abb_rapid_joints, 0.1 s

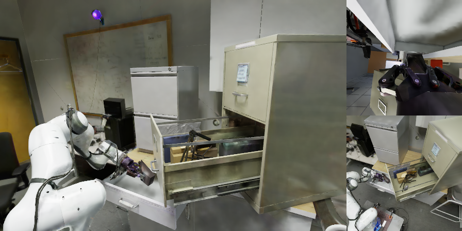R joints 68 48 -35 -101 -33 103 134, 532 156 35, 14 -91 -39, 99 16 -4, 41. Camera -192 -533 662, 82 52 -25, 53 -85 -3
MoveAbsJ [68.4,48.0,-34.7,-101.2,-32.6,103.1,133.8], vmax, fine, tool0;
g_MoveTo 41.3;

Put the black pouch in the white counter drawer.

MoveAbsJ [64.9,56.7,-34.3,-96.8,-27.9,106.5,136.5], vmax, fine, tool0;
g_MoveTo 1.4;
